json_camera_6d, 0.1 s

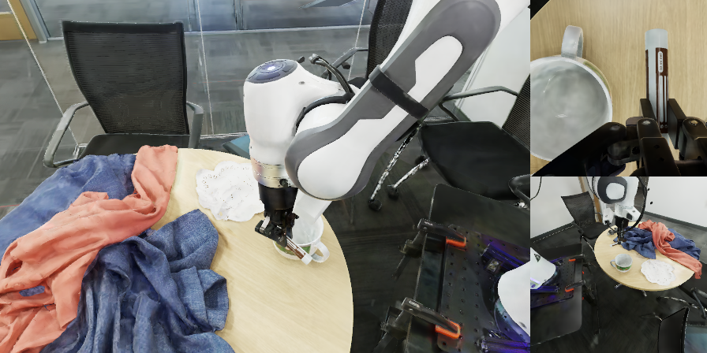R 38 119 671, 9 76 65, -59 56 -58, 15. Camera 723, 1 -71 -71
{"arm": {"position": [0.038, 0.119, 0.671], "rotation": [0.805, 0.331, -0.492, -0.587, 0.564, -0.581], "gripper": 0.015}}

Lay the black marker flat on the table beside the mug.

{"arm": {"position": [0.021, 0.144, 0.650], "rotation": [0.788, 0.263, -0.557, -0.594, 0.561, -0.576], "gripper": 0.000}}
